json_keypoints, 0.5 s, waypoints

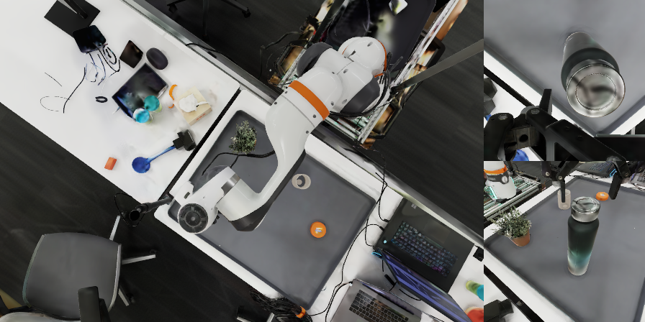R 672 -184 281, -3 -1 -100, 75 66 -3, 88. Camera 538 -149 1169, -5 -3 -100, -57 82 0
{"arm": {"points": [675.4, -183.6, 401.1, 631.5, -220.0, 282.5, 712.4, -148.4, 279.8]}}

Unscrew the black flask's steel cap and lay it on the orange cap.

{"arm": {"points": [668.8, -184.5, 376.8, 628.8, -220.8, 256.8, 709.8, -149.2, 256.8]}}
